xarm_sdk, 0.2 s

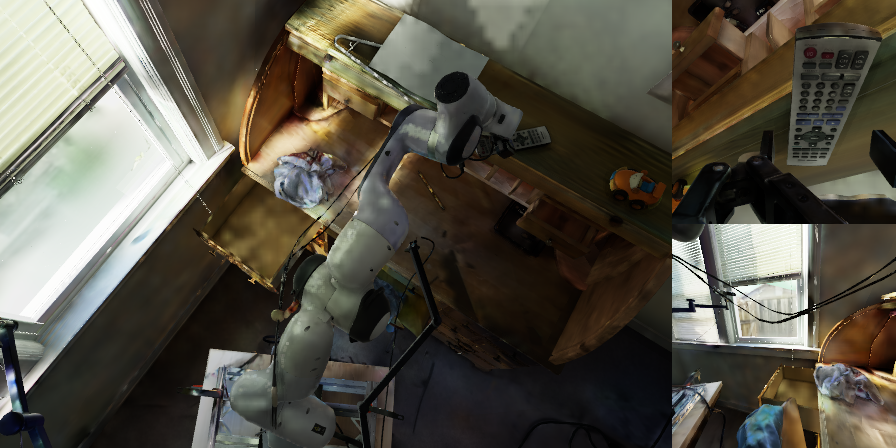R 695 -484 656, 18 -59 -79, 95 30 -1, 71. Camera 88 -115 1666, 32 3 -95, 10 -99 0
arm.set_servo_cartesian([695.4, -484.1, 655.7, -179.4, 38.0, 107.9])
arm.set_gripper_position(690)

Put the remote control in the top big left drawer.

arm.set_servo_cartesian([697.0, -486.8, 650.5, -179.5, 37.9, 108.0])
